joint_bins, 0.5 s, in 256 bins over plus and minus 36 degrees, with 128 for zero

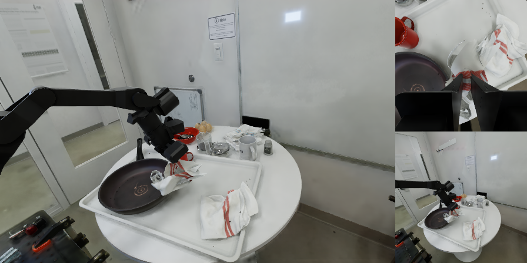R joints -12 129 111 -54 1 5, 500 -113 206, 30 -9 -95, -30 -95 0, 7. Camera 134 -527 554, 70 57 -43, 57 -81 -14

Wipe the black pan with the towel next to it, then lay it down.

161 108 95 139 131 136 0
